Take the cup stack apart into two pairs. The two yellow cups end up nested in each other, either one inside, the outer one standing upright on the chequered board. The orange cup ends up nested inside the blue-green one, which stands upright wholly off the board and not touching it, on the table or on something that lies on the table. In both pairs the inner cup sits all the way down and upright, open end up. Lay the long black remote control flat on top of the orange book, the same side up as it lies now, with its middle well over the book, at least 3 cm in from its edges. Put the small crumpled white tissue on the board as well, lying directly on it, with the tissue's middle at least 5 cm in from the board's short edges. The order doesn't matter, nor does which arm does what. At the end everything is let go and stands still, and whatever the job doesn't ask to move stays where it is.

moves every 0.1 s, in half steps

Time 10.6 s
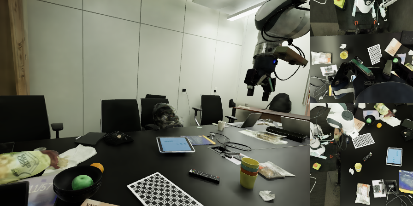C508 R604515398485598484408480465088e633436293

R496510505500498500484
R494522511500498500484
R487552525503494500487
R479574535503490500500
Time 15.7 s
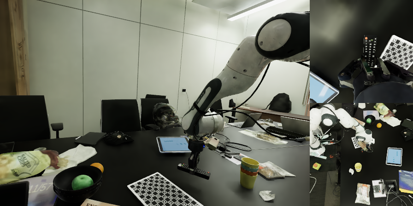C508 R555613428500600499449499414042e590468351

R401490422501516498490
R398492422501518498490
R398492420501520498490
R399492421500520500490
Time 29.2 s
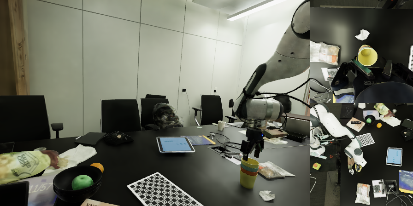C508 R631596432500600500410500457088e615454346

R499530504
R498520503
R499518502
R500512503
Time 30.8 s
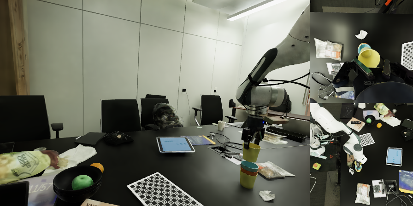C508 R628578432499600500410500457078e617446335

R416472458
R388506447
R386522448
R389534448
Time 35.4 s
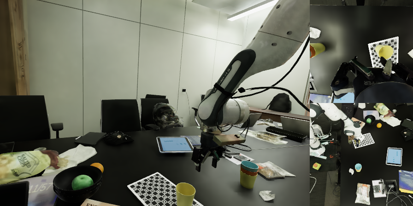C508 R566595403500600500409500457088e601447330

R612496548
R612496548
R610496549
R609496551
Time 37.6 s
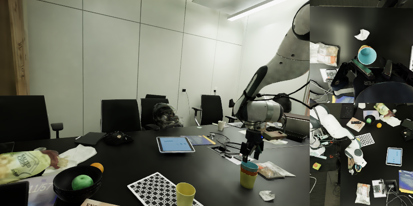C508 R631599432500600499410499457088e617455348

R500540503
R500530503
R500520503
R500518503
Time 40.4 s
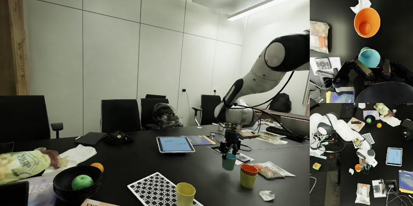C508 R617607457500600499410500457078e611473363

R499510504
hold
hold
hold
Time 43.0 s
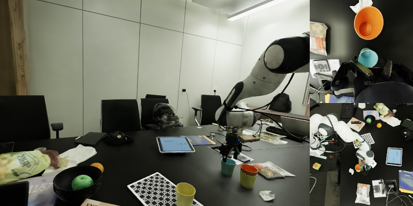C508 R619609454499600499410499457088e612472362

R547444416
R551448408
R545464419
R536472435
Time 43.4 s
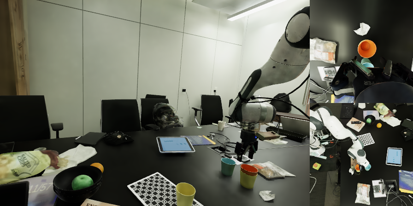C508 R629599437499600500410499457088e616458351

R520486463
R515492473
R506498492
R504498498
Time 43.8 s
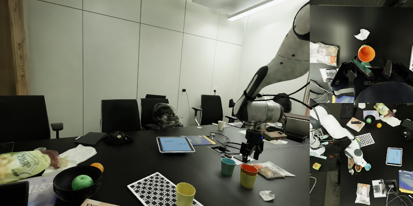C508 R631598432499600500410499457088e617455348

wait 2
R502512501
R502526501
R500542503
R499548504
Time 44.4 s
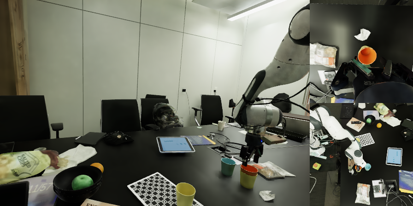C508 R631604432500600499410500457088e617457350

R499540504
R499532504
R499522504
R498520503
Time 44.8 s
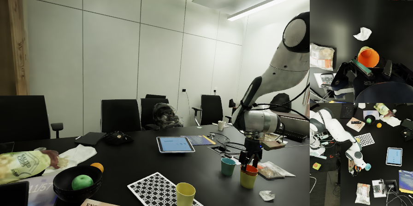C508 R631610432500600499410500457088e617461354

R499512502
R500506503
R500500503502500501460
R499500502500500500460
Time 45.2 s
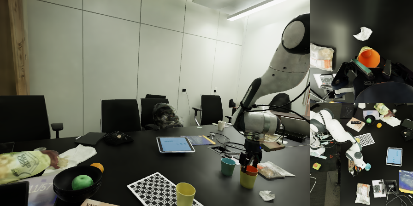C508 R631611432500600500410500457082e617461355

R497500500500500500460
R497500500500500500460
R500488500500500500460
R500478500500500500460
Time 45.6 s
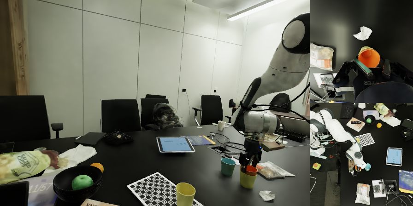C508 R631610433500600500410500457078e617460354

R501446498
R501424498
R498406499
R497404500
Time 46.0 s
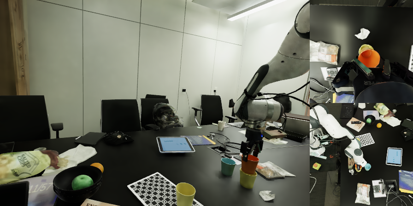C508 R631594433499600500410500457078e617454347

R484432528
R468458556
R453498584
R448518594
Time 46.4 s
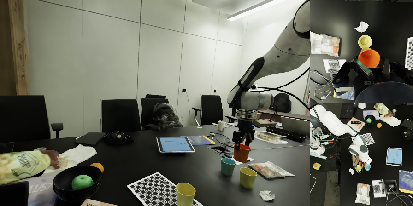C508 R623587445500600500410500457078e615455348

R456524580
R467518565
R480508540
R487506525
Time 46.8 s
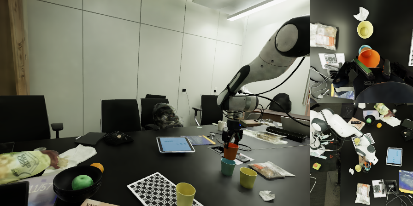C508 R617590457500600500410500457078e612463356

R494504511
R496500505
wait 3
R500510500
R500524500
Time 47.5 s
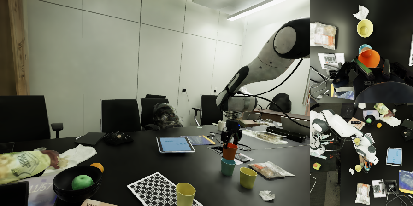C508 R617592457500600500410500457078e612465357

R502552501
R500570503
R499564504
R501548506
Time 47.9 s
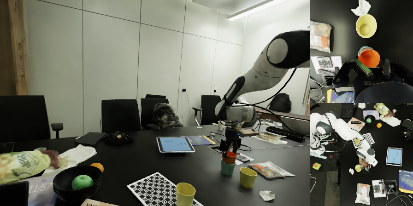C508 R617604457500600500410500457078e611471362

R499528504
R500526503
R500524503
R499520504
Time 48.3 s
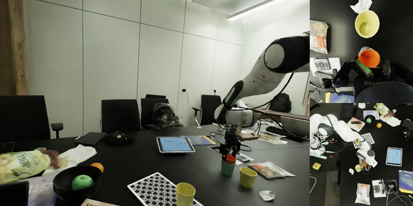C508 R617610457500600500410500457078e611474364

R500512503500500500514
R500504503500500500510
R499502502500500500510
R499502502500500500505
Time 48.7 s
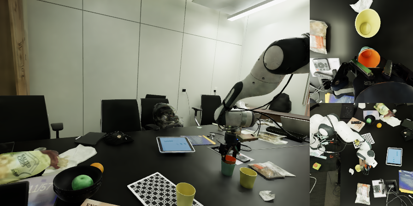C508 R617611457500600500410500457088e611474364

hold
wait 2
R501488498
R501474498
R517458470
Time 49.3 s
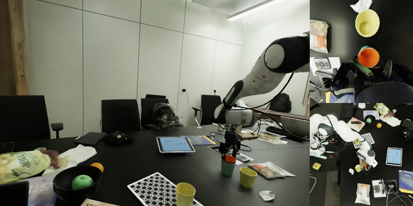C508 R617607457500600500410499457088e612472363

R532452444
R550468412
R553486405
R549504414
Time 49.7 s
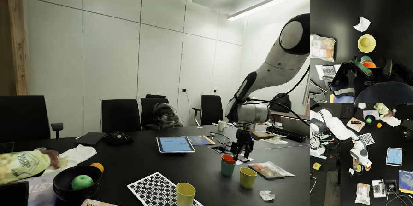C508 R627602441500600499410499457088e615461354

R537506433
R520502460
R512502474
R506500489
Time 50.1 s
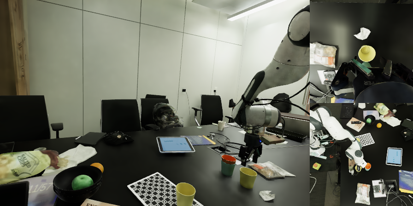C508 R631603433500600499410500457088e617457351

R504498495
hold
hold
hold
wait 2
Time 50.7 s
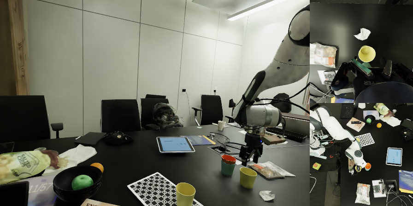C508 R631603433500600499410500457088e617457351

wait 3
R500512500
R500526500
R499542502
R496550505
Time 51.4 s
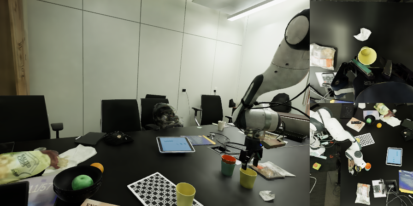C508 R631608432500600499410500457088e617460353

R498540506
R499532504
R499522504
R498520503
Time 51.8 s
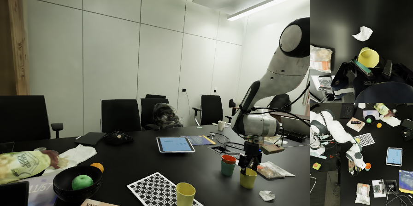C508 R631614432500600500410500457088e617463357

R498514503
R498506503
R499502504502500501460
R500500503500500503460
